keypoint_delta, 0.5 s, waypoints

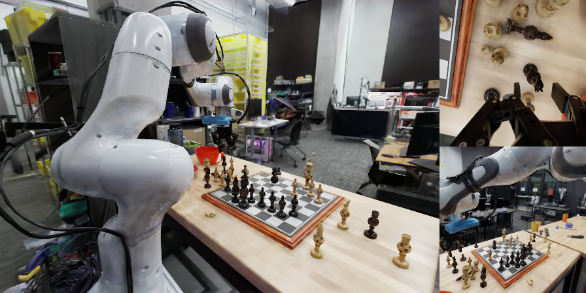R 23 273 989, 1 100 -3, -85 2 53, 43. Camera 387, 0 24 97, 100 0 0

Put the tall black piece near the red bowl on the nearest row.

R499502506494502508502499504
